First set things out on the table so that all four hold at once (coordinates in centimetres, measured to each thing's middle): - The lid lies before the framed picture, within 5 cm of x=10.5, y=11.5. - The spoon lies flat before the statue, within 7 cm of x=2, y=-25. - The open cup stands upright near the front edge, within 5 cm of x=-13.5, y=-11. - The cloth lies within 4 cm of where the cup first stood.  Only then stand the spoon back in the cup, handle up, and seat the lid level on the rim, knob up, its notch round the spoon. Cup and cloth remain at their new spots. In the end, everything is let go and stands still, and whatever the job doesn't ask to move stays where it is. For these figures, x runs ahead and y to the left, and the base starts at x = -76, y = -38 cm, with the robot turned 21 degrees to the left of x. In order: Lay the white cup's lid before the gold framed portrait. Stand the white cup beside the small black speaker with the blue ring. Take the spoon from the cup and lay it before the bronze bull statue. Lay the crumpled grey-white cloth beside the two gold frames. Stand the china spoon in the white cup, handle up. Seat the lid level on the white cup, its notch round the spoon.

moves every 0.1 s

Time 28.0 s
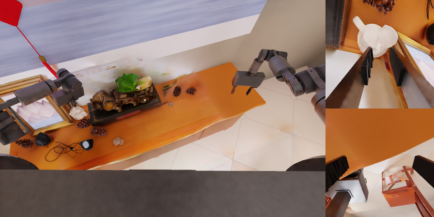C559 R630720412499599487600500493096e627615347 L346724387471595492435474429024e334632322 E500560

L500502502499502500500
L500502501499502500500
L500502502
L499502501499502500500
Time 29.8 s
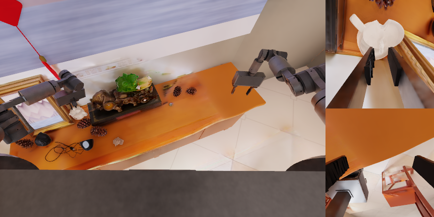C559 R630720412499599487600500493096e627615347 L344729388471595491430472435020e338632323 E500560

L496513498
L497509499
L498506499499500500494
L498506499499500500494
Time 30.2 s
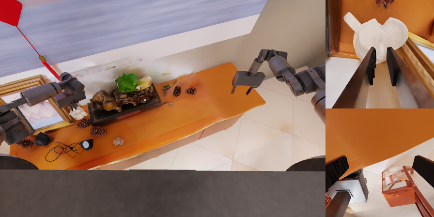C559 R630720412499599487600500493096e627615347 L343732387470595491430472435016e339633323 E500560

L499503500500500500491
L500502500500500500492
L500501499500500500495
L499501499500500500495
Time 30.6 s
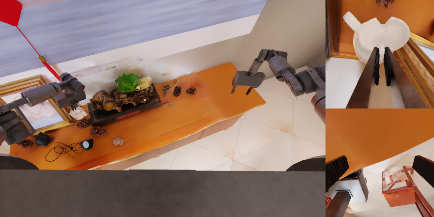C559 R630720412499599487600500493096e627615347 L343733387470595491429472435007e340633323 E500560

L499501500500499500495
L500500500500499500504
L501497500
L502493500
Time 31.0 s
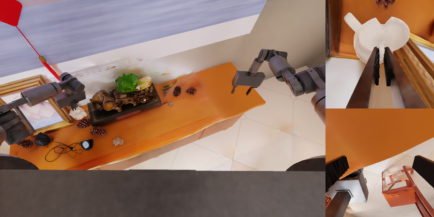C559 R630720412499599487600500493096e627615347 L343733387471595490430472435007e339633323 E500560

L504485502
L507479503
L506474498
L504472492
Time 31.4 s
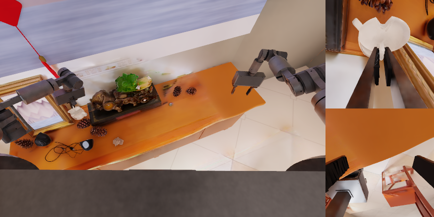C559 R630720412499599487600500493096e627615347 L346722386471595490430472435007e334631322 E500560

L499475480507504500500
L496477469514509500500
L494479463515511500500
L494479463514510501500
